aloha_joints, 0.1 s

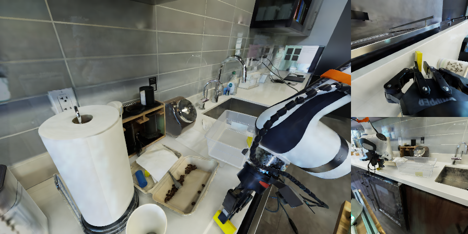R joints 48 -8 -16 -158 80 152 -37, 340 277 199, 5 62 -78, 6 78 62, 22. Camera 252 525 635, 70 -53 -47, -59 -80 2
[0.833, -0.136, -0.282, -2.751, 1.396, 2.659, -0.654, 0.25]

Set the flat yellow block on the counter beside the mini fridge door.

[0.835, -0.109, -0.284, -2.734, 1.391, 2.652, -0.652, 0.25]
